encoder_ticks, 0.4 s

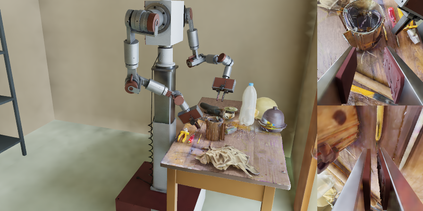R joints 82 -104 -111 -64 -14 29 108, 247 9 62, 47 29 -83, -87 -3 -50, 6. L joints -97 -75 134 -102 -48 73 56, 366 140 240, -9 -63 -77, -99 13 1, 27. Torso joints 364. Base. Camera 597 -1788 884, -32 88 -34, 94 34 0
2985,859,789,1323,1891,2380,3281,6,943,1193,3569,892,1499,2875,2680,27,364,0,0,2048

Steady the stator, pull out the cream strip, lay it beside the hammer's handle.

2984,864,775,1316,1888,2387,3302,0,942,1193,3570,889,1500,2877,2678,26,364,0,0,2048
